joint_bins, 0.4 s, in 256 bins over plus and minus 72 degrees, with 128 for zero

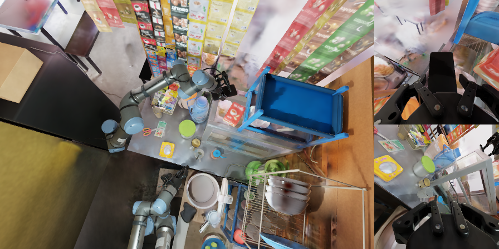R joints -29 -59 -146 -9 64 -50, 406 -164 321, 74 44 -50, 61 -13 79, 31. L joints -96 -126 -32 -76 88 3, 830 156 514, 58 -10 -81, -17 -99 0, 87. Camera 397 -198 1496, 12 25 -96, 90 -43 0

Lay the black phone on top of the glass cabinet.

128 128 128 128 128 128 88 135 157 86 148 120 137 255
